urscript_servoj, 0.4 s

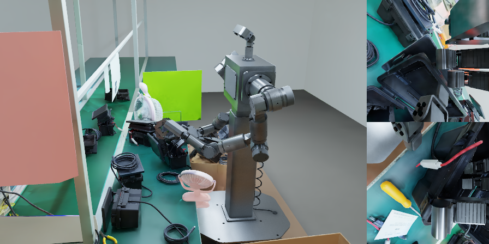R joints -129 112 -142 99 11 7 106, 336 -32 54, 26 3 -96, -96 -12 -26, 89, tips -59 -44 148, -87 -146 147, -60 -162 144, -6 -90 64. L joints -75 -115 -76 71 -137 -53 7, 462 13 177, 50 -24 -83, 85 -6 53, 0, tips -57 94 115, -54 105 105, -22 95 87, -11 105 33. Camera 529 1772 906, -10 -93 -34, -99 11 0
servoj([-2.2547, 1.9467, -2.4734, 1.7280, 0.1906, 0.1292, 1.8427]) # right
rq_move(72) # right
set_thumb([-0.059, -0.044, 0.148]) # right
set_index([-0.087, -0.146, 0.147]) # right
set_middle([-0.060, -0.162, 0.144]) # right
set_ring([-0.006, -0.090, 0.064]) # right
servoj([-1.3133, -2.0157, -1.3319, 1.2392, -2.3996, -0.9250, 0.1266]) # left
rq_move(255) # left
set_thumb([-0.057, 0.094, 0.115]) # left
set_index([-0.054, 0.105, 0.105]) # left
set_middle([-0.022, 0.095, 0.087]) # left
set_ring([-0.011, 0.105, 0.033]) # left

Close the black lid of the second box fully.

servoj([-2.2946, 1.8540, -2.5006, 1.7960, 0.1795, 0.2052, 1.8490]) # right
rq_move(66) # right
set_index([-0.087, -0.147, 0.147]) # right
set_middle([-0.062, -0.164, 0.144]) # right
servoj([-1.3124, -2.0150, -1.3348, 1.2350, -2.3982, -0.9297, 0.1352]) # left
set_thumb([-0.057, 0.094, 0.116]) # left
set_index([-0.054, 0.106, 0.106]) # left
